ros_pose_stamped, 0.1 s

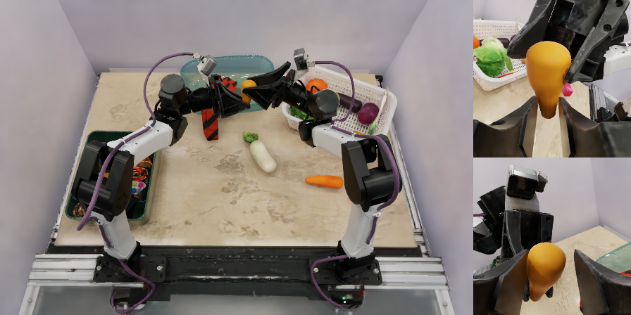R 425 -29 326, 30 89 35, 93 -20 -30, 53. L 397 -13 285, 26 -96 5, -84 -20 51, 24. Camera -154 6 977, 48 0 -88, 1 -100 0
right_pose: {position: {x: 0.4252, y: -0.0290, z: 0.3262}, orientation: {x: -0.512, y: -0.251, z: -0.582, w: 0.580}}
right_gripper: {position: 0.0535}
left_pose: {position: {x: 0.3974, y: -0.0133, z: 0.2848}, orientation: {x: 0.638, y: -0.260, z: 0.438, w: 0.577}}
left_gripper: {position: 0.0242}

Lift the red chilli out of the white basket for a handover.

right_pose: {position: {x: 0.4200, y: -0.0466, z: 0.3304}, orientation: {x: -0.509, y: -0.254, z: -0.584, w: 0.579}}
right_gripper: {position: 0.0544}
left_pose: {position: {x: 0.4003, y: 0.0052, z: 0.2821}, orientation: {x: 0.641, y: -0.259, z: 0.438, w: 0.575}}
left_gripper: {position: 0.0088}
